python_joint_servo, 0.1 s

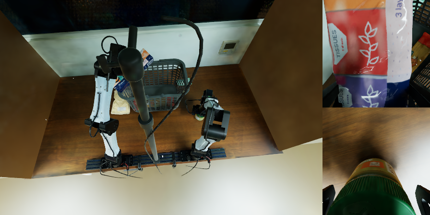R joints -18 92 50 -40 0 0, 274 -339 47, 14 -4 -99, -29 -96 -1, 104. L joints -22 112 150 -87 2 32, 407 92 404, 61 -27 -75, -69 -64 -33, 66. Camera -164 -29 1014, 47 -3 -88, -8 -100 -1
right.servo_j([-0.310, 1.612, 0.874, -0.698, 0.002, 0.005])
right.gripper.move(0.104)
left.servo_j([-0.381, 1.952, 2.620, -1.516, 0.033, 0.559])
left.gripper.move(0.066)

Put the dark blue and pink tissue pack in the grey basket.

right.gripper.move(0.105)
left.servo_j([-0.493, 2.064, 2.631, -1.453, 0.070, 0.729])
left.gripper.move(0.050)
